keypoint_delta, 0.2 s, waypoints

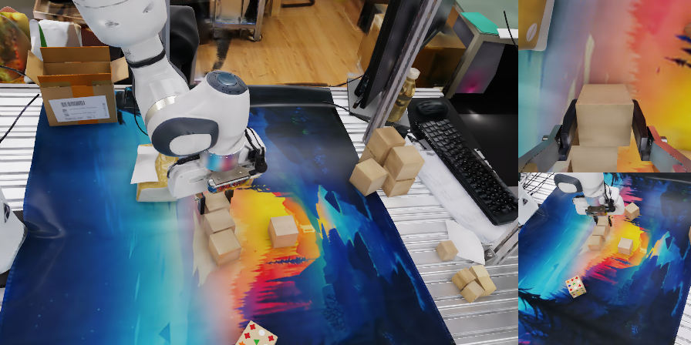R 9 746 610, 0 100 1, 89 -1 46, 50. Camera 778, 10 72 69, 99 -14 0

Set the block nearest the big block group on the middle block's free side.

R502501501537499518464500481
